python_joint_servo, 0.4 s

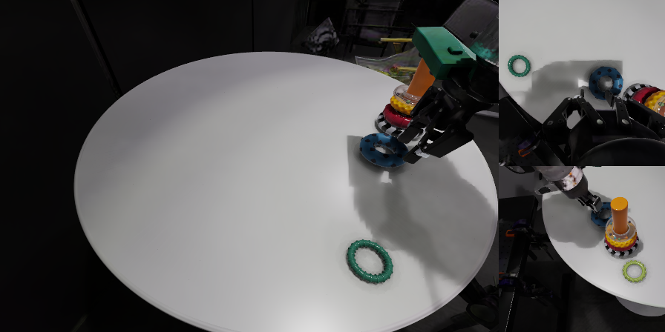R joints 27 8 -12 -148 43 164 105, 464 107 57, 16 20 -97, 78 -63 0, 54. Camera 282 515 359, 63 -28 -72, -42 -91 -1
arm.servo_j([0.463, 0.134, -0.202, -2.590, 0.743, 2.869, 1.830])
arm.gripper.move(0.054)

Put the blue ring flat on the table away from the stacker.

arm.servo_j([0.458, 0.137, -0.201, -2.587, 0.746, 2.871, 1.828])
